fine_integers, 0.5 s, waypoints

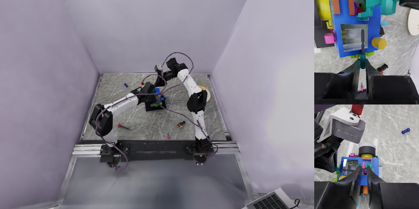R 419 9 227, -14 91 -40, 99 16 0, 11. L 323 8 151, 53 -36 -76, 12 -86 49, 11. Camera -196 22 937, 53 -3 -85, -2 -100 2
41885,879,22723,-13579,-15976,-8968,1146,32252,775,15086,25610,3479,7015,1128

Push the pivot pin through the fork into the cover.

42078,772,22605,-13684,-15932,-8988,0,32351,844,15590,25436,3580,7265,0
